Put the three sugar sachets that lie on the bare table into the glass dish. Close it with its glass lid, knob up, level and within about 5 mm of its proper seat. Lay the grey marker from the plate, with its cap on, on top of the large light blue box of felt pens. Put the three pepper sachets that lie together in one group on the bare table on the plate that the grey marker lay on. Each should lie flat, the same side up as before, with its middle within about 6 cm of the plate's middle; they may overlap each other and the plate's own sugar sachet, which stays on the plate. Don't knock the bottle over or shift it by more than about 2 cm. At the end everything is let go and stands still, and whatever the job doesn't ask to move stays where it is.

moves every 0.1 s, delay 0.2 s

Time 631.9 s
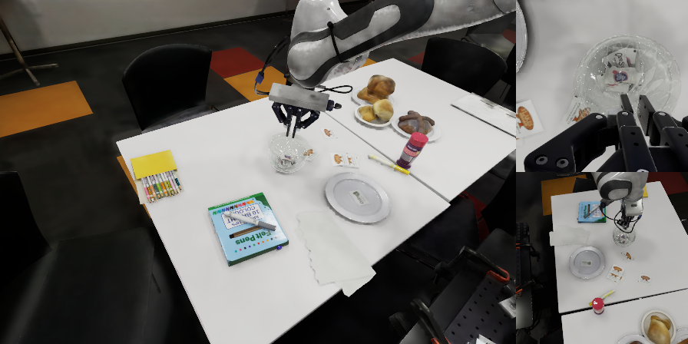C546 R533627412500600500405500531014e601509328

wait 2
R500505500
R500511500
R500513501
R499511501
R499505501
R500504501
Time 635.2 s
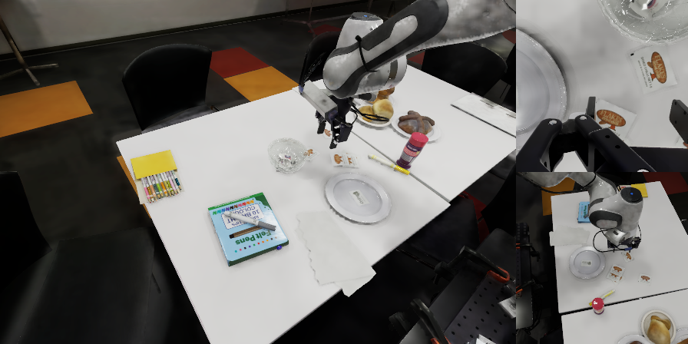C546 R566637418499600499476501597073e606505328

R520507504501516499500
R514509503501508500500
R511510503
R505506502
R500501502
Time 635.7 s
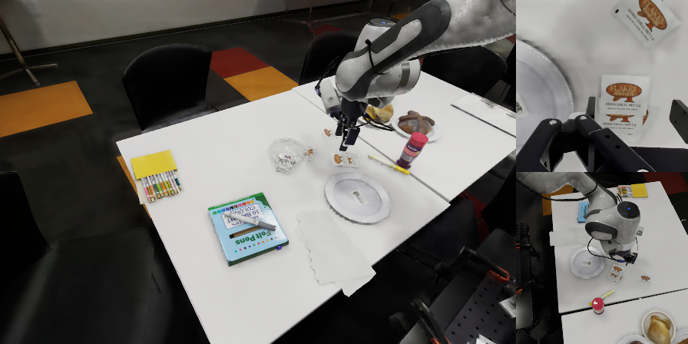C546 R576640420500600500502500600073e607505329

R498499501
hold
hold
hold
R502519501
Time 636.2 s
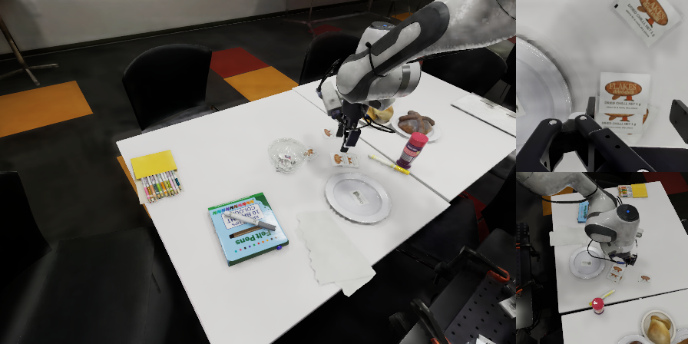C546 R576641420500600500502500600073e606508330

R505538501499501499500
R503542502
R499529503
R496510502
R499508501
R500508501
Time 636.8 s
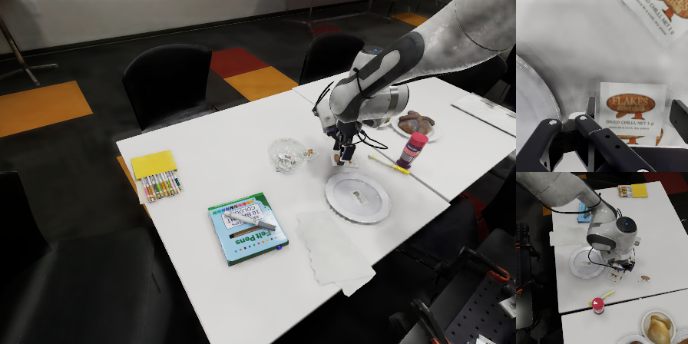C546 R577655420501600499503501600073e604515334

R499507501
R499503501
R499503501
R499501501501500501478
R499500501501500501478
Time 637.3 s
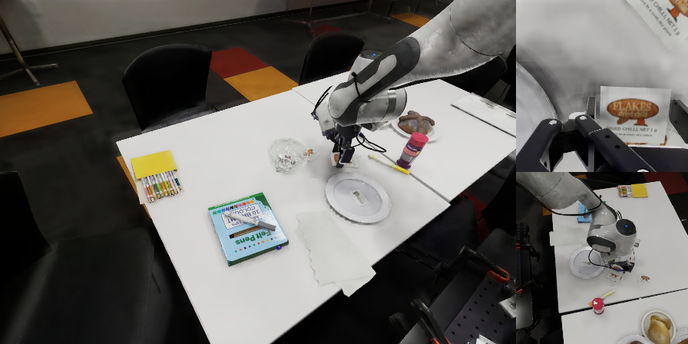C546 R577658420501600499503501600073e603516335

R500499500500499500482
R500499498499499500489
R500499498499500500489
R500499499500500500489
hold
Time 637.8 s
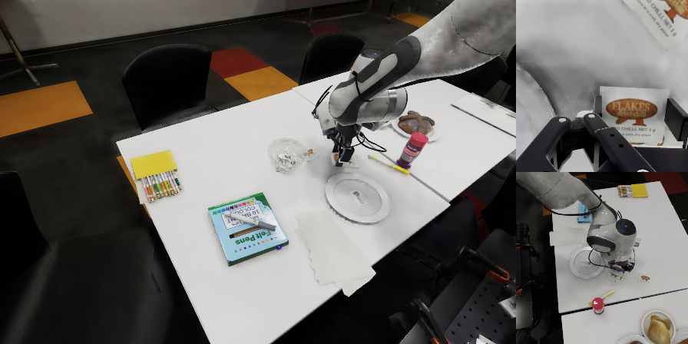C546 R577657420500600499502501600062e604516335

hold
hold
hold
R501490499
R501480497
R505471482
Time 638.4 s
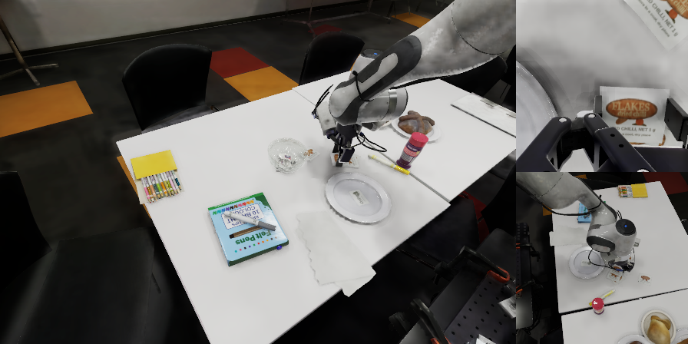C546 R577656420500600500502500600061e604513333

R509470467
R513481454
R513491451
R514500451
R514501452
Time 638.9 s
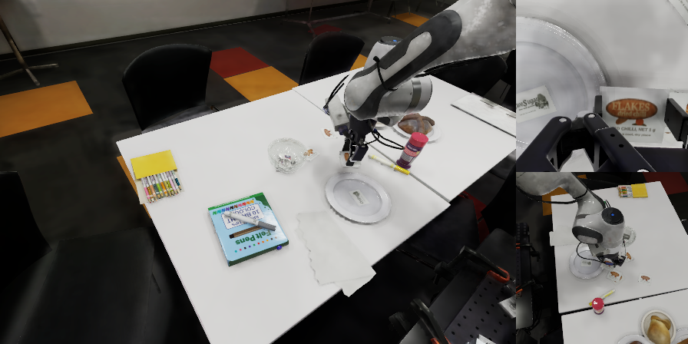C546 R581645403500600499502501600061e608500324

R513505454
R512510456
R507518470
R504522482
R501519495
